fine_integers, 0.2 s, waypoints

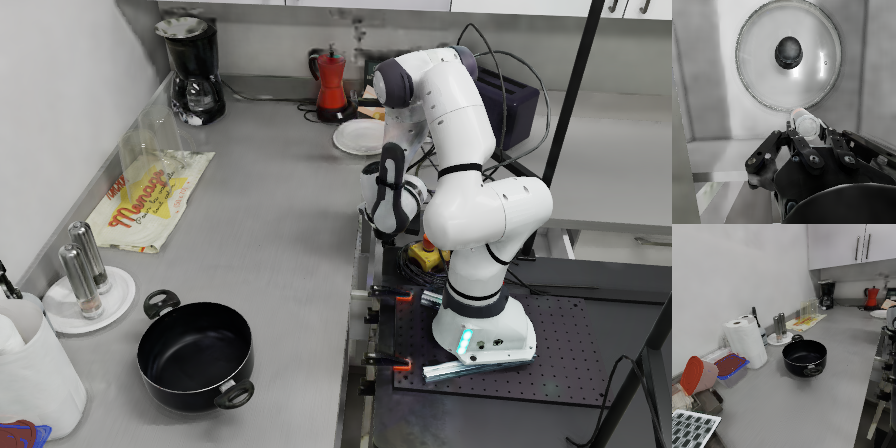R 155 -398 -100, -22 2 -98, 5 100 1, 40. Camera 202 880 1108, 7 -76 -64, -100 -10 0
15457,-39835,-10033,-717,-29186,-226,4008

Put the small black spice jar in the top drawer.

17682,-40429,-9312,-218,-29693,-84,45
